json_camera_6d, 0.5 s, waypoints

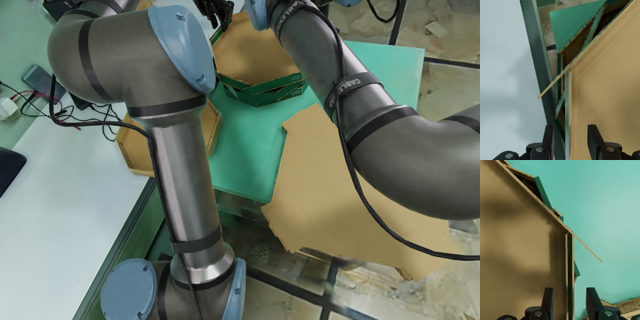R 196 -296 810, 19 45 87, 82 42 -39, 34. L -64 -425 928, 18 45 88, 83 41 -38, 34. Camera 751, -18 -44 -88
{"right": {"position": [0.196, -0.296, 0.810], "rotation": [0.536, -0.793, 0.289, 0.823, 0.415, -0.389], "gripper": 0.034}, "left": {"position": [-0.064, -0.425, 0.928], "rotation": [0.528, -0.796, 0.295, 0.829, 0.408, -0.383], "gripper": 0.034}}

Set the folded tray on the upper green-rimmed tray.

{"right": {"position": [0.181, -0.332, 0.739], "rotation": [0.538, -0.793, 0.287, 0.822, 0.417, -0.388], "gripper": 0.034}, "left": {"position": [-0.080, -0.461, 0.858], "rotation": [0.528, -0.797, 0.293, 0.829, 0.409, -0.382], "gripper": 0.034}}
